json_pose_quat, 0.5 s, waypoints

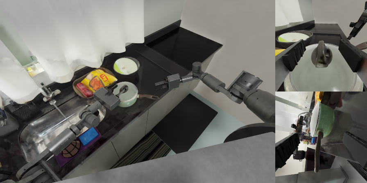R 677 -299 123, 10 96 -26, 25 -28 -93, 75. L 670 -10 174, 65 -75 -14, -76 -65 -1, 60. Base. Head -11 52. Camera 61 -12 891, 61 -13 -78, -20 -98 0
{"right": {"position": [0.677, -0.299, 0.123], "rotation": [0.595, -0.792, -0.072, -0.114], "gripper": 0.075}, "left": {"position": [0.670, -0.010, 0.174], "rotation": [0.269, 0.685, -0.317, 0.599], "gripper": 0.060}, "base": [0.000, 0.000, 0.000], "head": [-0.200, 0.900]}

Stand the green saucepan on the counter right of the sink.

{"right": {"rotation": [0.596, -0.792, -0.072, -0.114], "gripper": 0.076}, "left": {"position": [0.622, 0.045, 0.216]}, "base": [0.000, 0.000, 0.001], "head": [-0.199, 0.899]}
